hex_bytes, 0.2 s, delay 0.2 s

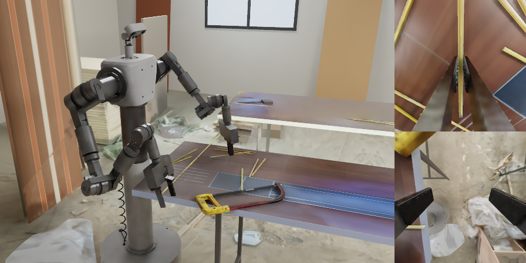R -127 808 1366, 25 96 -11, -35 -1 -94, 94. L 189 809 1868, 13 99 4, 31 -1 -95, 7. Camera 867, 0 34 94, 100 0 0

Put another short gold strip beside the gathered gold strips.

80080080080080080001C8345E98B97A3808ADCFFF
